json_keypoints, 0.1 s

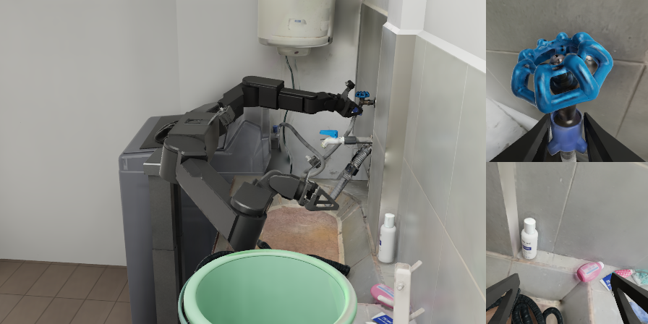R 539 -227 225, 94 -1 -34, 9 -96 27, 99. L 671 567 297, 82 48 -30, 45 -87 -19, 35. Base. Camera 453 -1582 834, -11 93 -34, 99 12 0
{"right": {"points": [426.0, -226.2, 266.5, 533.3, -169.9, 209.3, 544.0, -284.2, 240.9]}, "left": {"points": [572.0, 509.1, 332.2, 683.1, 543.1, 291.6, 658.5, 591.3, 301.7]}, "base": [0.0, 0.0, 0.000]}

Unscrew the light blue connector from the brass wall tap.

{"right": {"points": [425.8, -226.3, 266.3, 533.1, -169.9, 209.3, 544.0, -284.1, 241.0]}, "left": {"points": [562.2, 530.2, 336.9, 671.7, 561.4, 297.6, 665.4, 580.3, 300.2]}}
